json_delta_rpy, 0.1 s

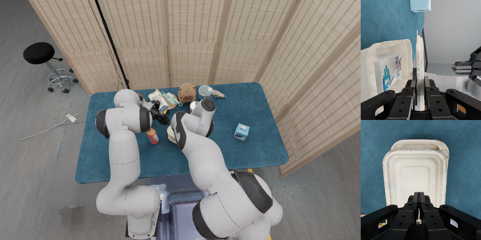R 400 -19 194, 13 22 -97, -86 51 0, 1. L 477 93 127, -50 -84 -20, -10 -18 98, 8. Camera -99 38 1171, 50 -1 -87, -2 -100 0

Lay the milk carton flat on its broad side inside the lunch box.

{"right": {"grip": 0.00}, "left": {"position": {"x": -2.3, "y": -0.8, "z": -0.4}, "grip": 0.00}}
